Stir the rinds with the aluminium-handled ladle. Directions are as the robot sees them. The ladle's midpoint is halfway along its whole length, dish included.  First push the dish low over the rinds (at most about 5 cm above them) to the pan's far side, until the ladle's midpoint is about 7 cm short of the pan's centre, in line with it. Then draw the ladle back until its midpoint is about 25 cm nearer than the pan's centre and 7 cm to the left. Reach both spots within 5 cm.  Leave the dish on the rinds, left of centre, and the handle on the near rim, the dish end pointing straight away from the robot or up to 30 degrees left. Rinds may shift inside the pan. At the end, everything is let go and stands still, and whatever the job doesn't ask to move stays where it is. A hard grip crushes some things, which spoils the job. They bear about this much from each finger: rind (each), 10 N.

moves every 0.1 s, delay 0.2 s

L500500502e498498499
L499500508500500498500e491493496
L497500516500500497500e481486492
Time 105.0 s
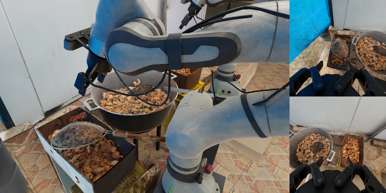C535 R561588587459588525548498588088e685543500 L449590391459588525550498587088e587544330

L494500526500500495500e469477490
L493500534500500494500e460473489
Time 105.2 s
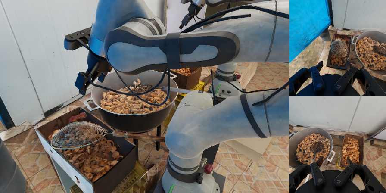C535 R561588587459588525548498588088e685543500 L449590393460588526550497587088e585543329

L493502541500500493500e451470492
L493505549499499492500e444468497
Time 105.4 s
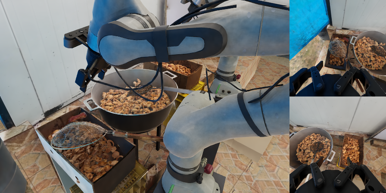C535 R561588587459588525548498588088e685543500 L448590399464590526550495587088e578538327

L495509557497499492500e438468505
L497512565495499493500e434469516
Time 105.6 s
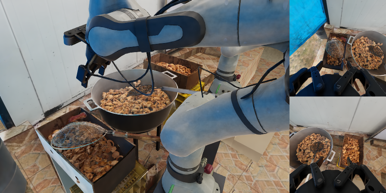C535 R561588587459588525548498588088e685543500 L447591408469592525549493587088e568532326

L502516572495498495500e434473527
L508521577494498496500e438477539
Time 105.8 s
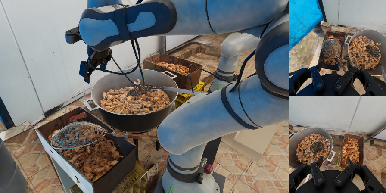C535 R561588587459588525548498588088e685543500 L447594420474594523549492587088e556525328

L516527582493498498500e443482551
L523531586492498501500e451488564
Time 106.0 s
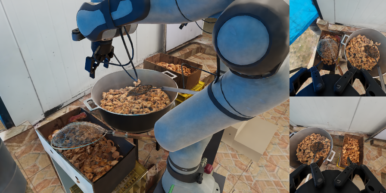C535 R561588587459588525548498588088e685543500 L449598435477596519547494588088e543520335

L532535588492499504500e464495572
L541539585492499506500e478502577
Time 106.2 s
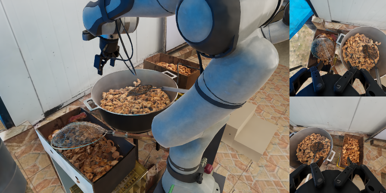C535 R561588587459588525548498588088e685543500 L454604453478597513546498589088e532517346

L550542582493499508500e492509579
L558543578495500510500e506516576
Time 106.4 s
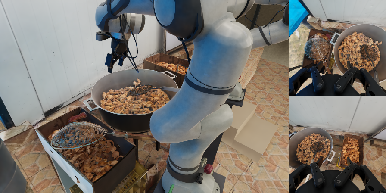C535 R561588587459588525548498588088e685543500 L462612471475597508546505589088e526516361

L566544571497501511500e519521570
L570542563499502513500e533525563
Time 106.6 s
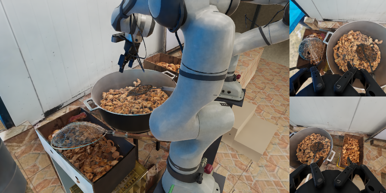C535 R561588587459588525548498588088e685543500 L474622488469595503546512588088e526518377

L575544557501503514500e542530557
L576546551503504514500e545533550
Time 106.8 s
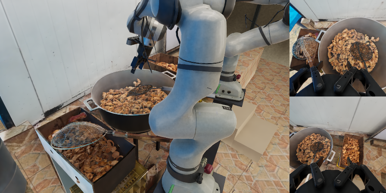C535 R561588587459588525548498588088e685543500 L488630501463593502546516587088e530523390

L566539538504504512500e542531536
L557529528505504510500e538527524
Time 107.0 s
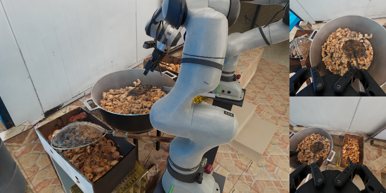C535 R561588587459588525548498588088e685543500 L506641512454588504547520586088e539529401

L554525521504504509500e536525517
L545523516504503507500e531523512
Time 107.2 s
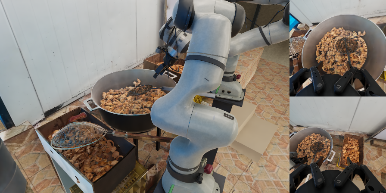C535 R561588587459588525548498588088e685543500 L520648519447584509548522585088e548535408

L529516511503502505500e522517508
L514507507502502503500e511509503
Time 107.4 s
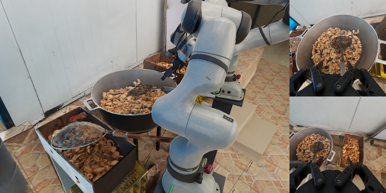C535 R561588587459588525548498588088e685543500 L532654522443581513550522584088e555540411

L504501503e504502500
L499499502
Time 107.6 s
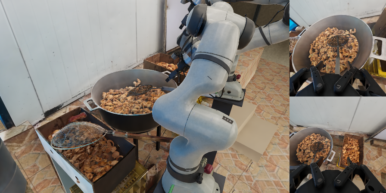C535 R561588587459588525548498588088e685543500 L537657524440579515550522583088e559543413

hold
hold
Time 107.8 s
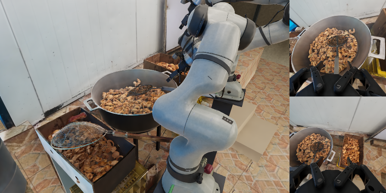C535 R561588587459588525548498588088e685543500 L538657525440578516551522583088e560544413

hold
L495515500500500500468
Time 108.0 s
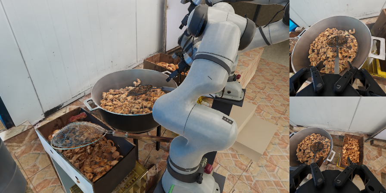C535 R561588587459588525548498588088e685543500 L538657525440578516551522583088e560544413

L491527500500500500468
L491528501500500500472
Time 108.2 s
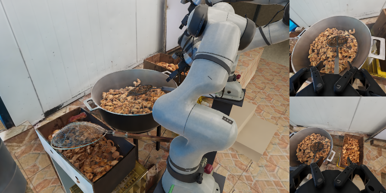C535 R561588587459588525548498588088e685543500 L538658525440578516551522583086e560544413

L493519502500500500482
L495511501500500500491
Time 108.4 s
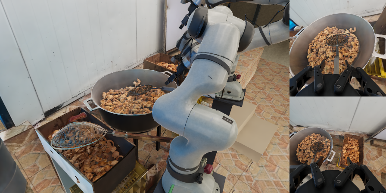C535 R561588587459588525548498588088e685543500 L535664524440578516551522583069e560546415

L494514500
L495516500
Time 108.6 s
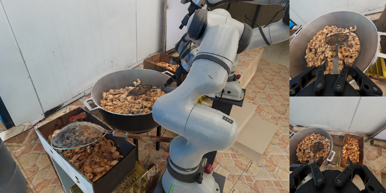C535 R561588587459588525548498588088e685543500 L534667524440579515551522583056e561548416

L497511500
L498506500
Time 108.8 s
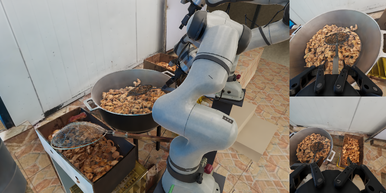C535 R561588587459588525548498588088e685543500 L533670524440579515551522583056e561550417

L497506500
L497505500
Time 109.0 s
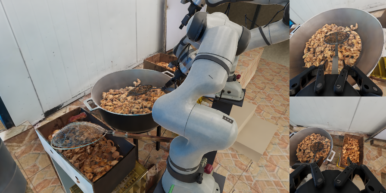C535 R561588587459588525548498588088e685543500 L533672524440579515551522583056e561551418

L498505500
L498505500
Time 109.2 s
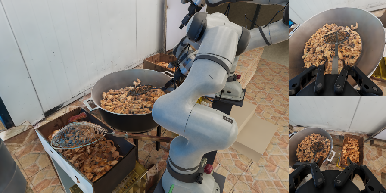C535 R561588587459588525548498588088e685543500 L532673524440579515551522583056e561551419

L498507500
L498505500
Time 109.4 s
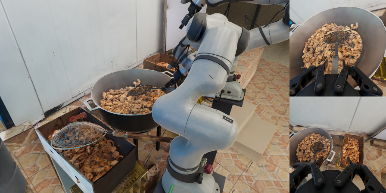C535 R561588587459588525548498588088e685543500 L532674524440579515551522583056e561552419

hold
hold
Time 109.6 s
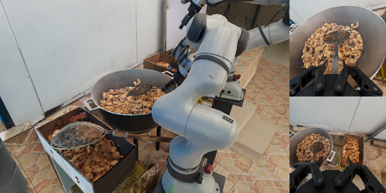C535 R561588587459588525548498588088e685543500 L532676524440579515551522583056e561552419

hold
hold
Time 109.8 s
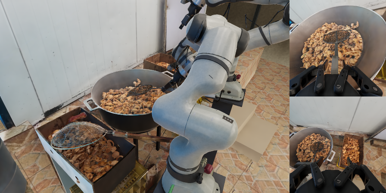C535 R561588587459588525548498588088e685543500 L532676524440579515551522583056e561552419

L500500500500500500460
L500501499500500500460
L500501499500500500460
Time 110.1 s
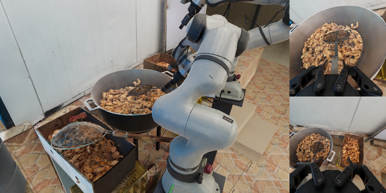C535 R561588587459588525548498588088e685543500 L532676524440579516551522583054e561552419

L500500500500500500460
L501499501500500501467
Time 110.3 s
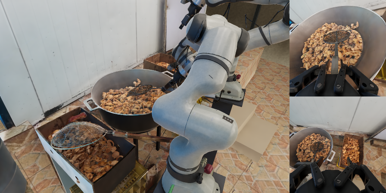C535 R561588587459588525548498588088e685543500 L531676524440579515551522583037e561552419

L500499500500500502477
L500495501503501507477
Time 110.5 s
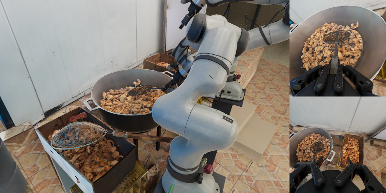C535 R561588587459588525548498588088e685543500 L531676524440579516551522583023e561552419

L499490502506502511477
L499484502507502512490
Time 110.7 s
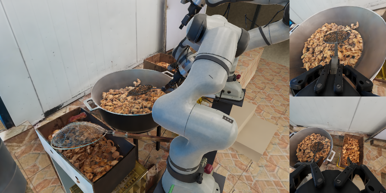C535 R561588587459588525548498588088e685543500 L531676524439577516551523583023e562553419

L498481501506501509490
L495486502503501505490
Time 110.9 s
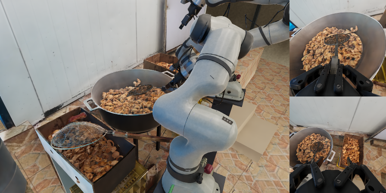C535 R561588587459588525548498588088e685543500 L532674524433572521550523583023e565553418

L496493501
L499498500
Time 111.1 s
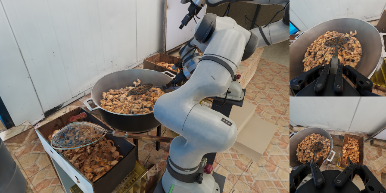C535 R561588587459588525548498588088e685543500 L531671524430567523550523584023e567553416

L500497501
L500497502
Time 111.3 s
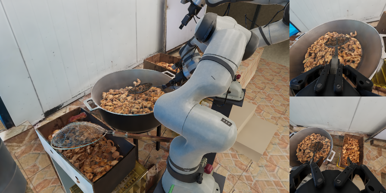C535 R561588587459588525548498588088e685543500 L531671524429567524550523584023e567552416

L500497501
hold
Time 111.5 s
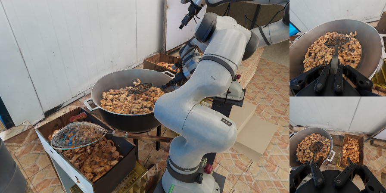C535 R561588587459588525548498588088e685543500 L531670524429567524550523584023e567552416

hold
hold
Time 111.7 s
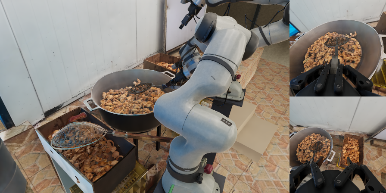C535 R561588587459588525548498588088e685543500 L531670525429567524550523584023e567552416

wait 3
L499499500501500502490
L499498501503500505490
L490499503503499504490
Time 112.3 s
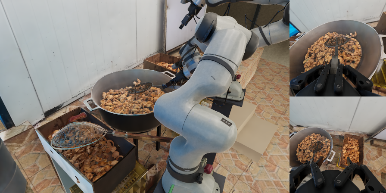C535 R561588587459588525548498588088e685543500 L531670525429566524550523584023e568552416

L483501504502499502490
L469501507502498500490
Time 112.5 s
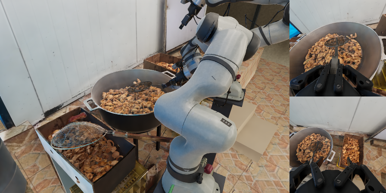C535 R561588587459588525548498588088e685543500 L530669525427563525549523584023e569553415

L464501508502498500490
L473502505
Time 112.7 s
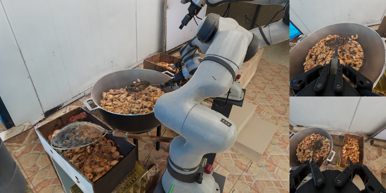C535 R561588587459588525548498588088e685543500 L526669525426562525547522585023e569554416

L475502504501498500490
L472501505502497500490
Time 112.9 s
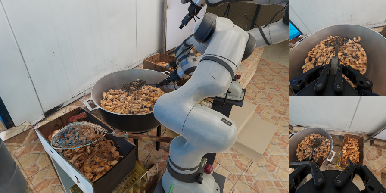C535 R561588587459588525548498588088e685543500 L518669527425562524546522586023e566554418

L466501506502497499490
L466503506502498499490
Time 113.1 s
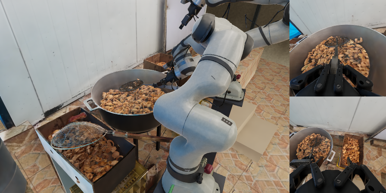C535 R561588587459588525548498588088e685543500 L514669527425561524545521587023e565554419

L467501504501498499490
L473501503501498500490
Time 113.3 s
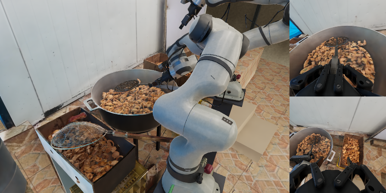C535 R561588587459588525548498588088e685543500 L506669528425562523543519588023e563555420

L474502500502497499490
L473502497502496499490
